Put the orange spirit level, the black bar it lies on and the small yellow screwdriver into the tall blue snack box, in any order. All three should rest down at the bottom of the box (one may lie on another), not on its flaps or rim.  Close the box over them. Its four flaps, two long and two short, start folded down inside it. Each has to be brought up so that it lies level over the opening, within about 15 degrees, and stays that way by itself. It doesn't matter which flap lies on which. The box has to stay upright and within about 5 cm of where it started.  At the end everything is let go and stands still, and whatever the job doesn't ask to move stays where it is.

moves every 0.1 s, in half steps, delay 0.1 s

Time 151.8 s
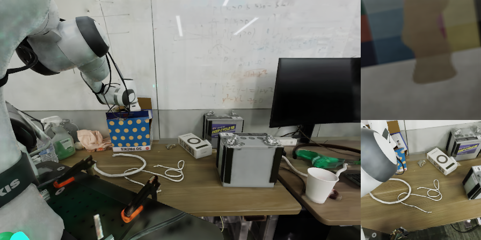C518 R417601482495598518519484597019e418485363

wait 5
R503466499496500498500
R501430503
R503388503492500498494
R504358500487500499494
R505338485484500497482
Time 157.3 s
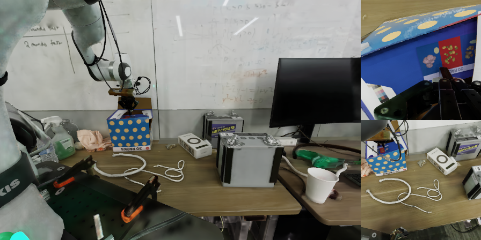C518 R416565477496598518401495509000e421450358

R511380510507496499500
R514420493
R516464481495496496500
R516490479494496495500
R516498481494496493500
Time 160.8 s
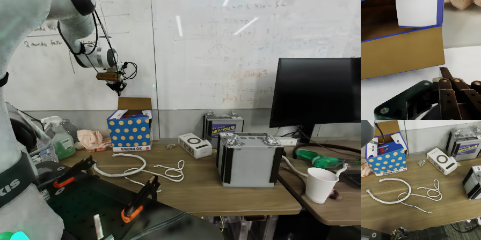C518 R393543501493591540401490503000e415458359

R499538517
R499524513
R514512484500504500500
R527504460496504500500
R546508435491504500500
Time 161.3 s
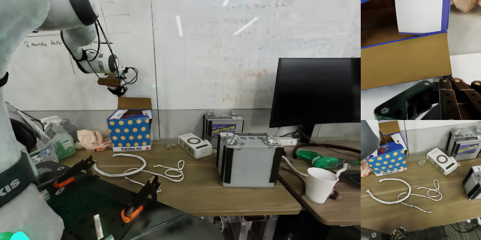C518 R394549501493591540400491504000e415460360

R557510416487504499500
R551506418487502500500
R555516420485500500500
R559528426483500499500
R545526441487500500500
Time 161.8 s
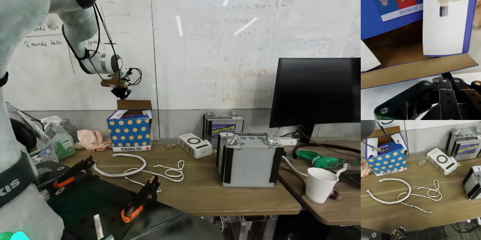C518 R404553490496594533400494506000e417453358

R547540451487500500500
R545552459486500502500
R532540469490500502500
R524544478490500502500
R516548485492500503500
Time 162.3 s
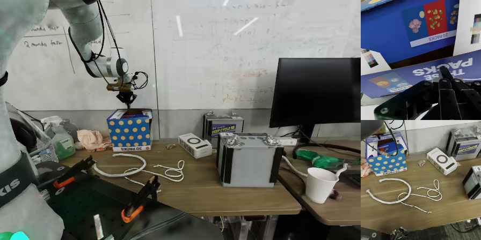C518 R414560484497596526400495507000e420451358

R504540491494500504500
R499530497
R498478495494500504500
R497428492492500503500
R505390471488500501529
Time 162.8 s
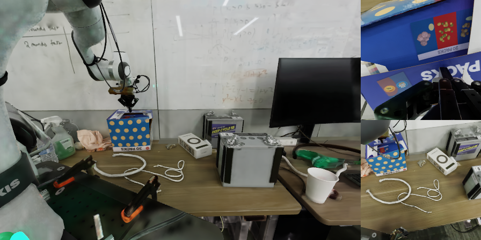C518 R415563482497597523400496507000e421450358

R515366449485500500529
R525360428483500499540
R528364412481500498540
R528372401482500496540
R528376396480500495540
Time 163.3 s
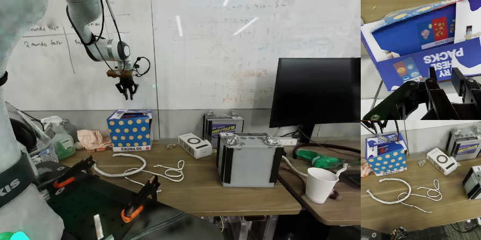C518 R418539475497599515400496507037e423438352

R518414418486500496540
R510450441490502498540
R504484462495502497535
R503504475496502498526
R502508481497502497517
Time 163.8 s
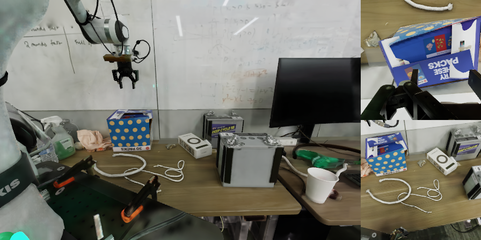C518 R420528466498600509400497507079e424428345

R501502487499502497509
R502496492
R500492496
R501492498
R500494500
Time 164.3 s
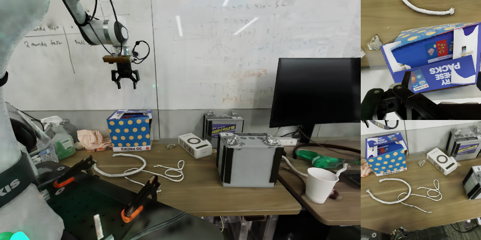C518 R420529465499600508400498507088e423428345

hold
hold
R500504504
R498504504
R498502504
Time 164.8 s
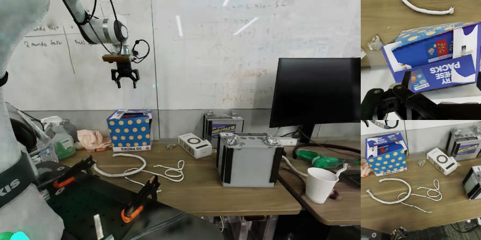C518 R420529464499600509400498508088e423427344

hold
hold
hold
hold
hold
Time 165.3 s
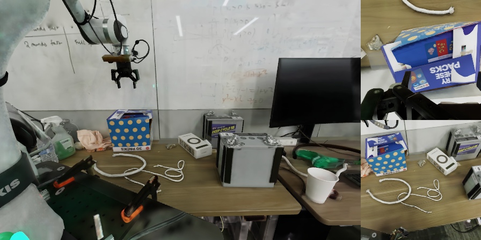C518 R420529464499600509400498508088e423427344

hold
hold
hold
hold
hold
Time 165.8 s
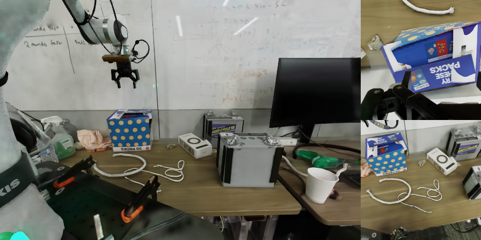C518 R420529464499600509400498508088e423427344

hold
hold
hold
hold
hold
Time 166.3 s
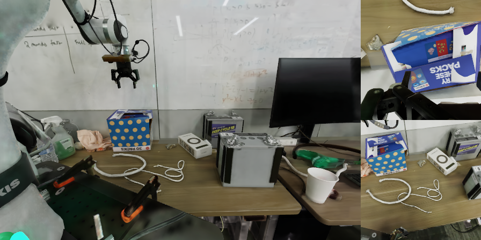C518 R420529464499600509400498508088e423427344

done
